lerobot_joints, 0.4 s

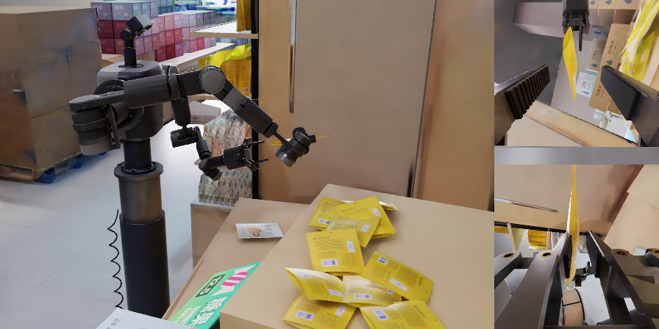R joints 9 105 -95 -50 -91 73 -52, 610 18 423, -4 94 -33, 25 -31 -92, 18. L joints -90 -61 159 -103 121 53 -47, 474 129 349, 82 -45 37, 25 -30 -92, 65. Camera 615 -1772 988, -10 93 -34, 99 11 0
{"right_j1.pos": 8.7, "right_j2.pos": 105.5, "right_j3.pos": -95.5, "right_j4.pos": -50.3, "right_j5.pos": -91.1, "right_j6.pos": 73.2, "right_j7.pos": -52.3, "right_grip.pos": 25, "left_j1.pos": -90.0, "left_j2.pos": -61.0, "left_j3.pos": 159.4, "left_j4.pos": -102.9, "left_j5.pos": 121.4, "left_j6.pos": 53.3, "left_j7.pos": -46.8, "left_grip.pos": 86}

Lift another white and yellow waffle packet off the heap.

{"right_j1.pos": 8.8, "right_j2.pos": 105.5, "right_j3.pos": -95.2, "right_j4.pos": -50.5, "right_j5.pos": -90.8, "right_j6.pos": 73.2, "right_j7.pos": -52.3, "right_grip.pos": 19, "left_j1.pos": -91.1, "left_j2.pos": -61.4, "left_j3.pos": 158.8, "left_j4.pos": -102.8, "left_j5.pos": 120.2, "left_j6.pos": 52.3, "left_j7.pos": -46.6, "left_grip.pos": 88}
